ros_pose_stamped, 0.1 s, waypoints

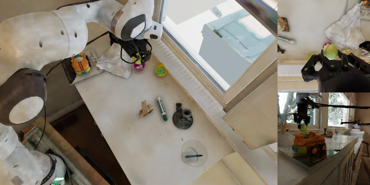R 634 1 93, 0 2 -100, 24 97 2, 62. Camera 203 -356 811, 35 29 -89, 65 -76 1
pose: {position: {x: 0.6339, y: 0.0006, z: 0.0929}, orientation: {x: -0.122, y: -0.992, z: -0.008, w: 0.001}}
gripper: {position: 0.0623}

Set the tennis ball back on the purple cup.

pose: {position: {x: 0.6376, y: 0.0016, z: 0.0939}, orientation: {x: -0.136, y: -0.991, z: -0.001, w: 0.001}}
gripper: {position: 0.0227}
